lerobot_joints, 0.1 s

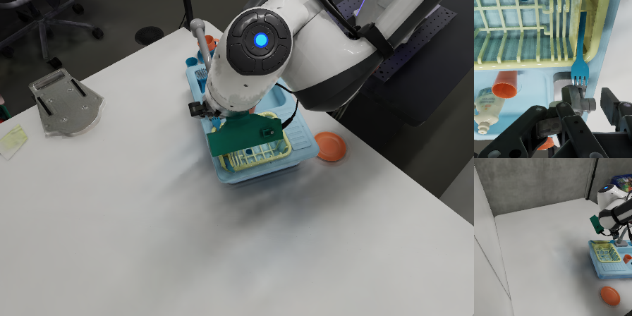R joints 37 44 -38 -107 1 132 121, 594 -71 172, -15 -43 -89, 90 -43 5, 37. Camera 818 228 657, -32 -33 -89, -73 68 1
{"j1.pos": 37.1, "j2.pos": 44.2, "j3.pos": -38.5, "j4.pos": -107.0, "j5.pos": 1.2, "j6.pos": 131.9, "j7.pos": 120.9, "grip.pos": 42}

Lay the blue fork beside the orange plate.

{"j1.pos": 35.9, "j2.pos": 45.0, "j3.pos": -37.4, "j4.pos": -105.7, "j5.pos": 1.6, "j6.pos": 131.7, "j7.pos": 120.6, "grip.pos": 42}
